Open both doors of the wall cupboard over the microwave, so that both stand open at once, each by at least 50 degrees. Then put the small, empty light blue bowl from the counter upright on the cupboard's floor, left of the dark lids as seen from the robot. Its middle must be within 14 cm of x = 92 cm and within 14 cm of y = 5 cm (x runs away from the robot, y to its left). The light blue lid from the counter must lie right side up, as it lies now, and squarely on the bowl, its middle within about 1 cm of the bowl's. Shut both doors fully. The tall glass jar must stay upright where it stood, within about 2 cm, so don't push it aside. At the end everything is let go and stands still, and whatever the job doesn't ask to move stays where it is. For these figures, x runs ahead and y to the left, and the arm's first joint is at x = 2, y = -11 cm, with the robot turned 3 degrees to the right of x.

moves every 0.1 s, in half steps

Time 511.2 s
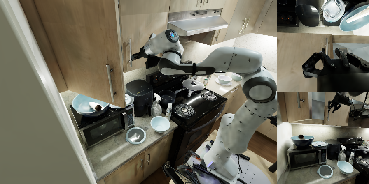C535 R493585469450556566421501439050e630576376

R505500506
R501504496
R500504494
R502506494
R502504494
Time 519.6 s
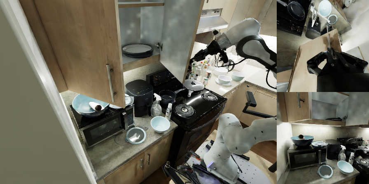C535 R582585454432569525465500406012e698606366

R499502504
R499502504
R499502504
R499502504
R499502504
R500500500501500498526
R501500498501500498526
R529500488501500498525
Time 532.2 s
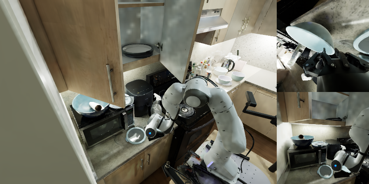C535 R533748466515562577408537488042e579604399

R483526514497498510460
R484526512496498507461
R484526512496500507470
R488524511496500505479
R493518508499500504488
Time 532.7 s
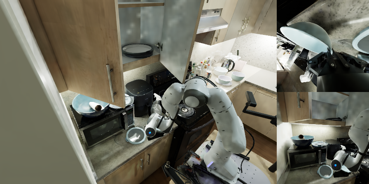C535 R531749468513563577407534488009e578605400

R497516501497500503490
R499516496497500503490
R502516494497500501490
R502516494
R502516492
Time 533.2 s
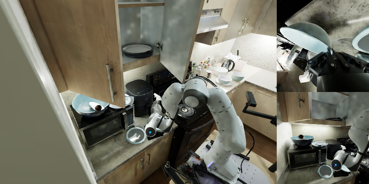C535 R530749468512563577407534487009e578605400

R502516492
R504516493
R505508491
R505502489
R509486486
R512472483
R508444467
R505416449
R500388437
R498368430501496498491
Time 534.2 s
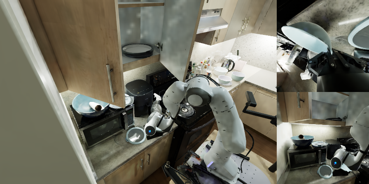C535 R528745465511564576406531487009e581602399

R492352433504486495491
R489344434504480493491
R483338438507474492491
R478334441507470492491
R476334442507466492491
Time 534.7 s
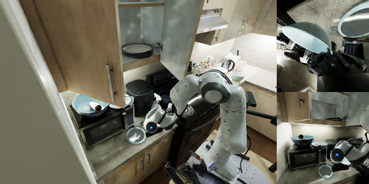C535 R517720455498564577408529473009e594589389

R475336440506464494491
R473338439504462493491
R473342439504462493491
R472344441506462494491
R472346441506462494491
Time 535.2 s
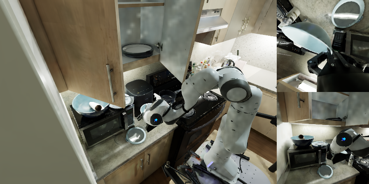C535 R505694447478562576417529452009e609580381

R472348441506462494491
R470350441506462494491
R470350441506462494491
R466352441508462496491
R463350445508462496491
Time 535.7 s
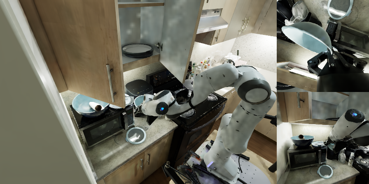C535 R495668438460560569431530434009e622576375

R459352450508462496491
R459352456508464496491
R459352464508466496491
R460352473508468496491
R461352477508470496491
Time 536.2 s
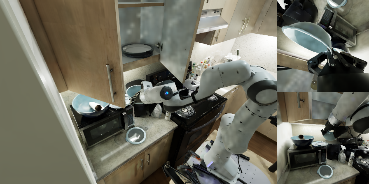C535 R484642432445558560447531421009e629575373

R463352484508470496491
R466352489508472496491
R467350498508474496491
R468350503508474496491
R467352505508476496491
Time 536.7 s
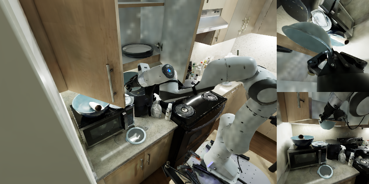C535 R477614434435555553459533415009e631575374

R467354505508476496491
R463358505506476495491
R461362505504476493491
R457364504505476491491
R455362503505476491491
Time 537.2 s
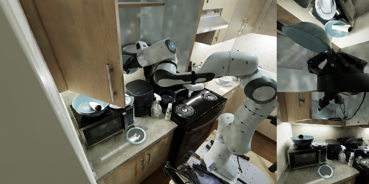C535 R471586438428551546469536412009e628576376

R464406495503482490491
R475448486503488490491
R483484480501492490491
R491502476499492491491
R497504476499492491491
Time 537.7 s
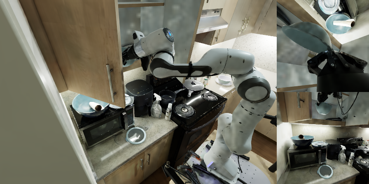C535 R466577440426550544473538412009e623576378

R503502478499494491491
R506498481498494493491
R506498487497496495491
R506500494
R506502500
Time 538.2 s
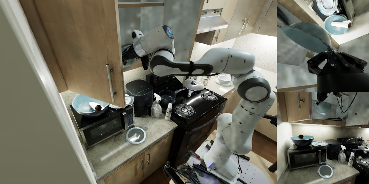C535 R466577437426553542477538410009e622576378

R504504499
R504502499
R503502499
R503502499
R503502499
R503502499
R503502499
R503502499
R503502499
R487504523
R470508549502500501491
R452508573
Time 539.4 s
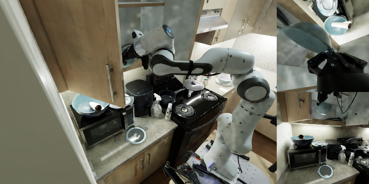C535 R467578438427554541477537410009e622577378

R453502563
R439496569505500504491
R431492575506500506491
R424490590508500507491
R435488574508502507491
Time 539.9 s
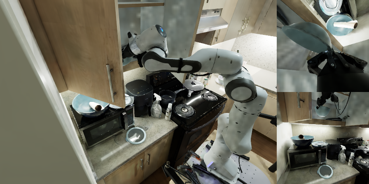C535 R461580449427555540478537410009e613579381

R432490579508502509491
R428488583508502509491
R423488593508500509491
R421492601508500507491
R424498598508502507491
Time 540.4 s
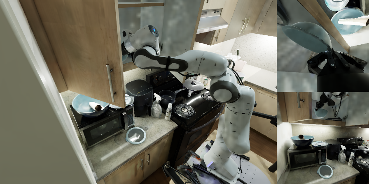C535 R451581463426553541478538410009e600585386

R430500585506502506491
R438502571505500504491
R451506556
R461510545
R470514537
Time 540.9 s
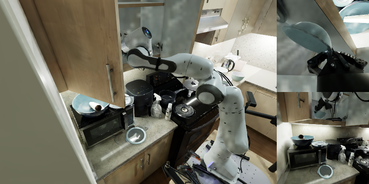C535 R444583472425551542477540411009e590592392

R475514532
R480514530
R482512530
R482512530
R483512528
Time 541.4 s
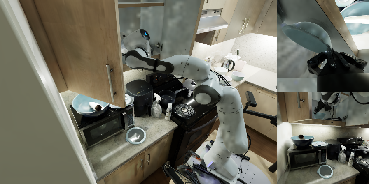C535 R442586474426552542478540411009e588594393

R485508527
R487504523
R487504523
R487504521
R487504521
R487504521
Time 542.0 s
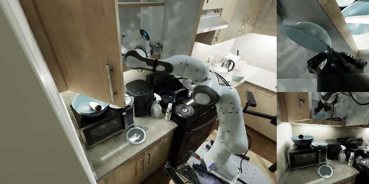C535 R442586475426552542478540411009e587594394

R490504520
R491504516
R493504508
R495504503
R499502497
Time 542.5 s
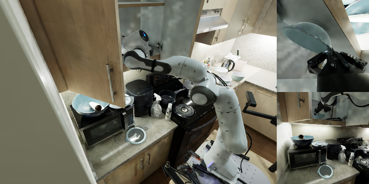C535 R440586477425550543477541412009e585596395

R499502496
R501502496
R501502496
R501502496
R501502496
R501502496
R501502496
R501502496
R501502496
R503502497498502499536
R503502499498502499536
R503502499498502499535
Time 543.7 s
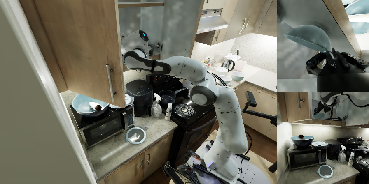C535 R440587477425550543477540412023e585596395

R503500499500502500526
R504500499500502500517
R504500501500502500508
R506498502
R505496504
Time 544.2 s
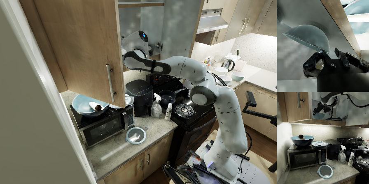C535 R440587477425551542476539411045e585596395

R505496504
R506496502
R504496501
R503496499
hold
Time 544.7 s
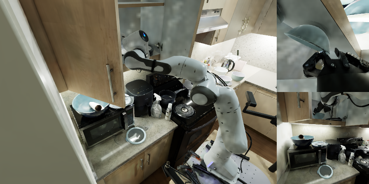C535 R440587477425550543476540411045e585596395

R527466479
R551436457
R573438441495506496500
R586458430488510492500
R591488430481514486500
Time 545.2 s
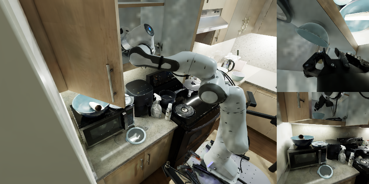C535 R449576470426550545472539412045e593589390

R590512432478518483500
R590524433477520480500
R588528433477522480500
R568524448482516484500
R568520448483516486500
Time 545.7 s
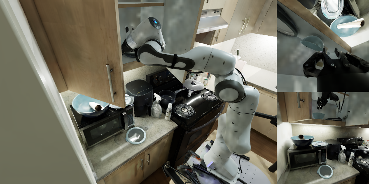C535 R463578459437562547465531412045e606581383

R571520447481518486500
R578520438480522483500
R563514446483516486500
R561514444485516487500
R564518440483518486500
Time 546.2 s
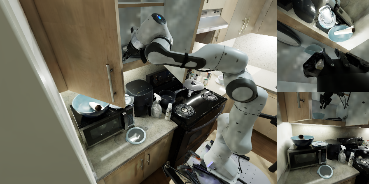C535 R475581451448572547456524414045e614578380

R570522436482520484500
R569532431482520484500
R567542433483520486500
R556542442487518488500
R545556449490516491500
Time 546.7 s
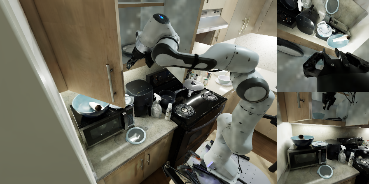C535 R486588441459580544447519417045e621577378

R538566453492514491500
R532568458494512492500
R524574461495510494495
R516578467499508497495
R507582471501508498500
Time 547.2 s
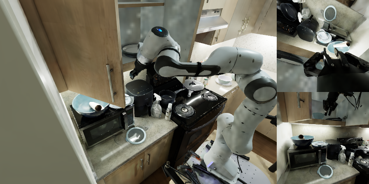C535 R492604435467584544440518422040e627576376

R501558477
R498558479
R495560482503504503500
R495570482503506503500
R495554484
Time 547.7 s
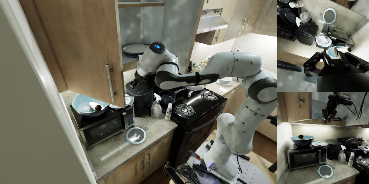C535 R493618432470584545438519424040e630576375

R495558484503504503495
R494560486503504503495
R494570486503504503500
R495554490
R494556492503504503500
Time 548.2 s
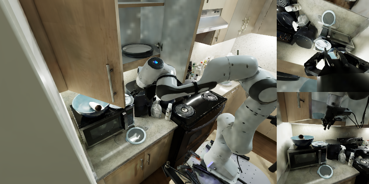C535 R493633428471584547436519426035e630576375

R492558491503506503500
R491570489503506503500
R488554492503504503500
R485558493503506503500
R482562497503506503500
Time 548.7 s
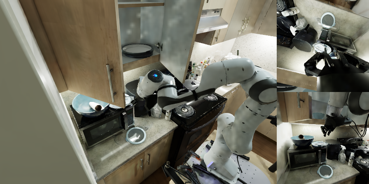C535 R494648425473583548433519429035e629576375

R481574494503506503500
R480558498
R480562498501506503494
R479564500501506503494
R480574498501508503500
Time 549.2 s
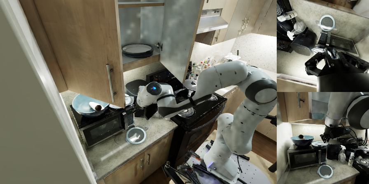C535 R495661423474583549431520431029e626576375

R479556500501506503500
R479560506501508503500
R479564512501508503500
R483576516501510504500
R485584522501512504494
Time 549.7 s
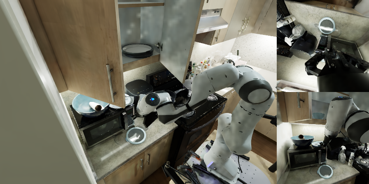C535 R496677423477583551427520435028e619577376

R487586529498514506494
R487584536498516506495
R488580545498516506500
R490578551498518508500
R493576556498518508500
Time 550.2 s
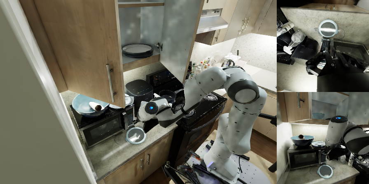C535 R499694428480583552420517443022e611579379

R487554548498514508500
R489554551496514507493
R489556555498516508493
R493564563498518508495
R487552555498514506500
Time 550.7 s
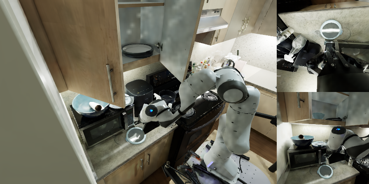C535 R503707435483584552414514451015e605582382

R487556557498514508500
R486560560498516508500
R485568569497518510500
R479554561498514508500
R478558564498514508492
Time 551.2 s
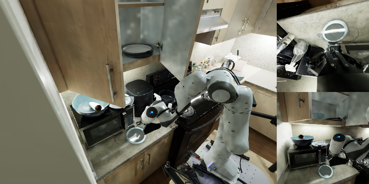C535 R507719442486585551409510459014e598586387

R479562567500516508492
R482570572500518508495
R478558564500514506500
R477562566500514508500
R477566568500514508500
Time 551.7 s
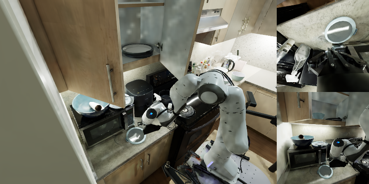C535 R510730450489586551405507468007e591591391

R480570571500516508500
R478562564500514508500
R477556562500512508493
R474550557500510506493
R475544555500508506495
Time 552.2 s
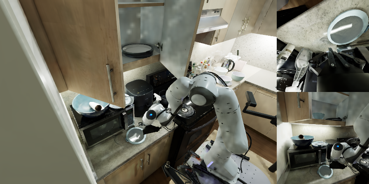C535 R513740457492586550403504477000e584597395

R474538551500508506500
R473534546500506506500
R472528544503504505500
R471524539503504505500
R471522539503504505500
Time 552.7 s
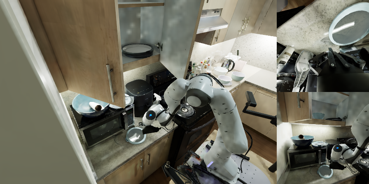C535 R514745460493587550402503481000e581601397

R472522537501504504500
R474522538
R472518535
R472514531
R470510529
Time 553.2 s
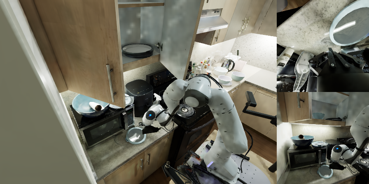C535 R514747462493587549402503483000e580602398

R471508527
R471506527
R471506527
R475506521
R481506515
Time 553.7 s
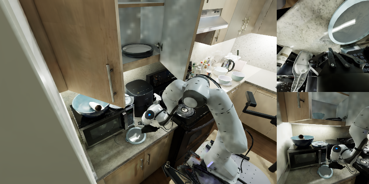C535 R512748464493586550402502483000e579604399

R487504507
R494502500
R497498497
R501496496
R503496497
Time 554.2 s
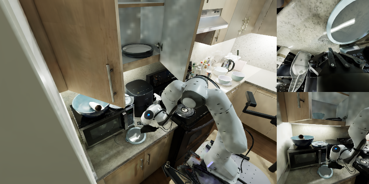C535 R510749465492586550402501482000e578606401

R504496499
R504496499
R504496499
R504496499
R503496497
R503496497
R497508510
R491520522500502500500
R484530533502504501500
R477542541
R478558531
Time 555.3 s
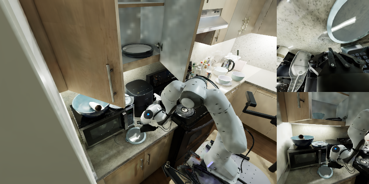C535 R510751469492586551401501484000e577608402

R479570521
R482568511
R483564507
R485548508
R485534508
